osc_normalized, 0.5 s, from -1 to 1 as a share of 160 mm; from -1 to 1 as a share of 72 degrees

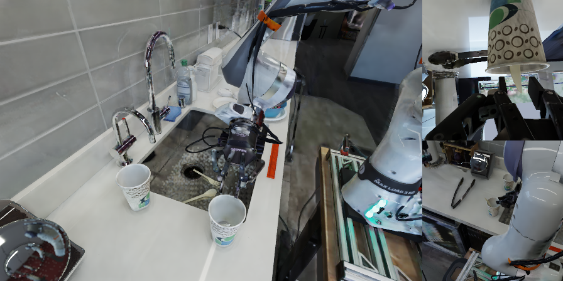R 378 242 311, -9 87 -49, -100 -6 7, 32. Camera 321 553 692, 27 -75 -61, -92 -38 6

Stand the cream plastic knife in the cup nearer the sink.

[0.032, -0.079, 0.090, -0.204, 0.076, -0.191, 0.28]
